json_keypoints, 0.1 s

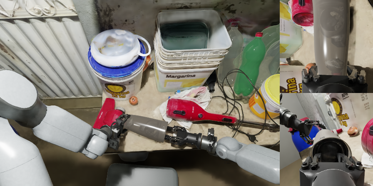R 375 -77 55, 23 95 -22, 88 -30 -37, 45. L 414 87 48, 58 -39 -72, -72 16 -67, 75. Camera 114 10 925, 47 3 -88, 7 -100 0
{"right": {"points": [347.1, -190.8, 81.4, 346.5, -67.4, 66.7, 403.7, -87.1, 42.8]}, "left": {"points": [344.5, 133.4, 134.2, 380.1, 94.7, 16.4, 448.4, 79.6, 79.9]}}

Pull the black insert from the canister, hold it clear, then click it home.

{"right": {"points": [348.8, -187.1, 81.1, 348.4, -63.7, 66.4, 405.0, -83.1, 42.9]}, "left": {"points": [344.0, 132.4, 134.5, 394.3, 90.2, 30.5, 433.0, 81.7, 66.5]}}
